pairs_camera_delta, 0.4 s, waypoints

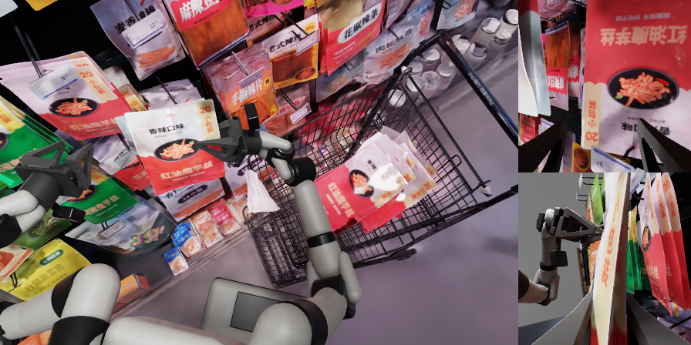R -127 -70 825, -91 -1 -42, -22 -85 49, 22. L -350 -46 727, 21 -72 67, -97 -10 20, 60. Camera 1954, -11 -35 -93

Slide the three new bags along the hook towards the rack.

R: position x=+40 y=-46 z=-11 rotation rx=+1.7 ry=+11.4 rz=+5.1 grip=-10 | L: position x=-11 y=-45 z=+9 rotation rx=+5.1 ry=-5.9 rz=-8.6 grip=+1
